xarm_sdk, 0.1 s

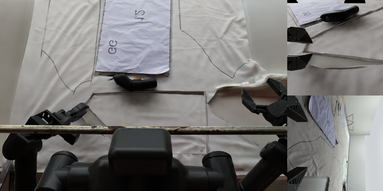R 376 -443 217, 89 38 -25, 40 -92 2, 108. L 305 259 47, 57 -42 -71, -55 44 -71, 27. Camera 16 -15 1096, 32 0 -95, 1 -100 0
right.set_servo_cartesian([376.3, -442.6, 216.9, 175.5, -75.6, 27.8])
right.set_gripper_position(850)
left.set_servo_cartesian([304.6, 259.3, 46.9, -134.9, 1.3, -127.4])
left.set_gripper_position(209)

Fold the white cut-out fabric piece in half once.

left.set_servo_cartesian([300.4, 254.4, 44.8, -135.9, 3.1, -128.8])
left.set_gripper_position(207)
